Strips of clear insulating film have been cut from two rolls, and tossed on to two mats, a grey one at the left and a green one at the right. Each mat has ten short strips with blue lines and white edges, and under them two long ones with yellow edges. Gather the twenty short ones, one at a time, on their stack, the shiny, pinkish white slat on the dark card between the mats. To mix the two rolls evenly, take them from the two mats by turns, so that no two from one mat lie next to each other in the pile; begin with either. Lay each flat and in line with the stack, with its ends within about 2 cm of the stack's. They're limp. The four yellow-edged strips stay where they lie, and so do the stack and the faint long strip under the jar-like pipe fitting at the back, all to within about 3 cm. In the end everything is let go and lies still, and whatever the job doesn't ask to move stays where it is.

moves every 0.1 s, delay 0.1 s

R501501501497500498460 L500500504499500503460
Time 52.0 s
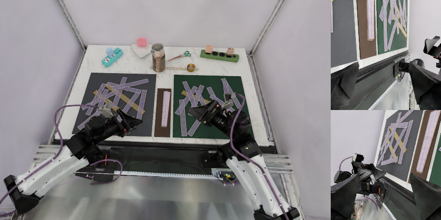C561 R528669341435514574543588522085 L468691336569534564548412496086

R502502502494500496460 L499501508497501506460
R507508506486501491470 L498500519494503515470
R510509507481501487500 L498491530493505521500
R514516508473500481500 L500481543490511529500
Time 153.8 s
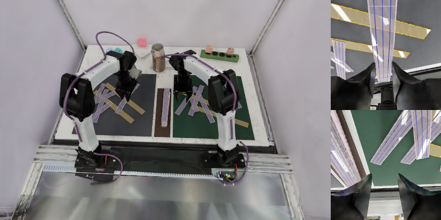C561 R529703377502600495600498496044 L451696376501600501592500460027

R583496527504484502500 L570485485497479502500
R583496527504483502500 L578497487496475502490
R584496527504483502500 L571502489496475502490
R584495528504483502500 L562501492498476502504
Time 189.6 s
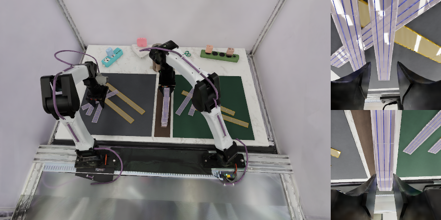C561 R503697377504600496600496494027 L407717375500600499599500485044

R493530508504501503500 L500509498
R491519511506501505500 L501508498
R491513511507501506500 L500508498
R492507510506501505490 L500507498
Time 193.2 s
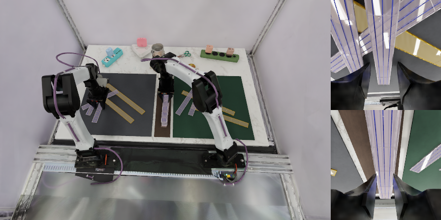C561 R501708378500600499600499493028 L407719374500600498599500485039

R500503500500500500516 L500500501500500500481
R500503500 L500500500500500500494
R500503500 L500500500500500500494
R500503500 L500500500500500500494
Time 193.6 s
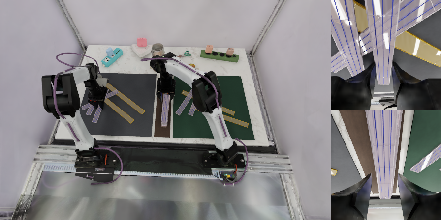C561 R501708378500600499600499493044 L407719374500600498599500485027

R500503500 L500500500499500500504
R500498500
R501492499
R502482499 L500495501
R503472500 L500490500
R514473503500503500500 L500475501
R526480503499505499500 L500460502
R547489504497509498500 L501442502
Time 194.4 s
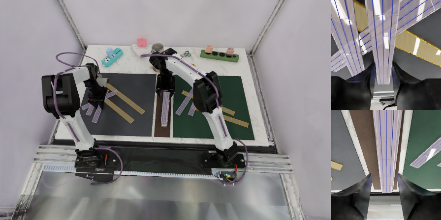C561 R501702380499600501600501492044 L407717375500600497599499485027

R564493508498513499500 L503429500
R578498511498516499500 L514426495
R583501516500516500500 L525425491
R575507519502514501500 L546439487500499500500
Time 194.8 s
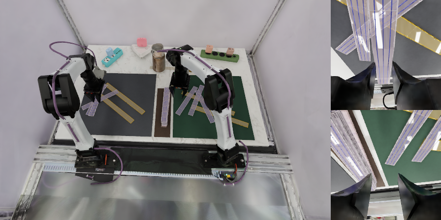C561 R524700382502600497596497473044 L408702378500600499599500485027

R567514518502512501500 L563452484
R549516514502508501500 L578467483499497500500
R536515511502505501500 L585475484500494500490
R518509507 L588478488502492500490
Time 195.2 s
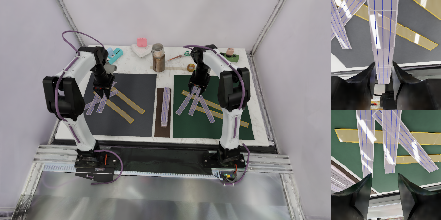C561 R544704386501600496591497458044 L429694375499600496598500481027

R508504504502498501500 L589482490502490499504
R502501502502497501500 L588486492501490499500
R501500501502497501500 L588491492500489500500
L585493491499490500490
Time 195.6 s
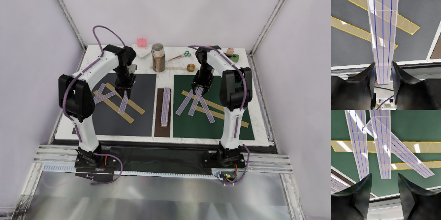C561 R546705388501600498591498458044 L457692374499600499599501484027

L582493490499490500490
L567492490499491500504
L553492490499491500500
L532491490499493500500
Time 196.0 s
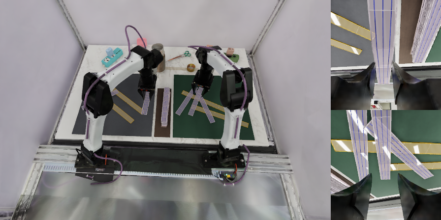C561 R546705388501600499591499460044 L481694373499600499599501487027

L518489491499494500490
L508488492499496500490
L505487493500497500504
L504488494
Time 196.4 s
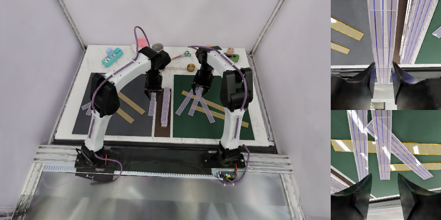C561 R546705388501600499592499460044 L485694372499600499600501492027

L503489494
L503489494
L503489494
L503490495
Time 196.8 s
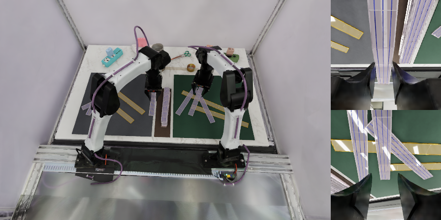C561 R546705388501600499592499460044 L485693372498600499600502493027

L502492496
L501494497
L500496499
L500497500
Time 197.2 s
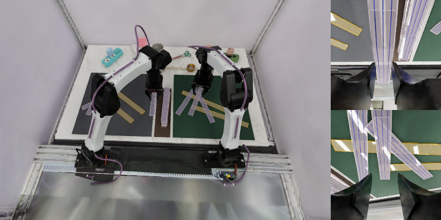C561 R546705388501600499592499460044 L486692371498600498600502493027

L500497501
L500498501500500499490
hold
L500498501500500499504
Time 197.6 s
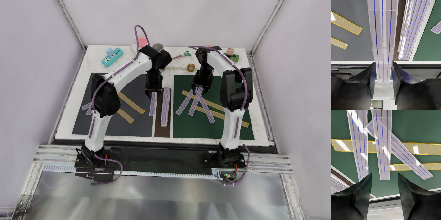C561 R546705388501600499592499460044 L486692371498600498600502493027

hold
hold
L500500499500501499490
R500504499 L505499499
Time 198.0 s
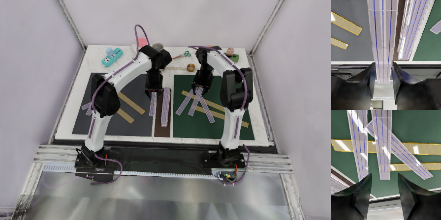C561 R546705388501600499592499460044 L486692371498600498600502493027

R499508500 L509500500500501500504
R499516501 L521501501
R498521504 L531505501500500500500
R498525505 L535517498499500501490
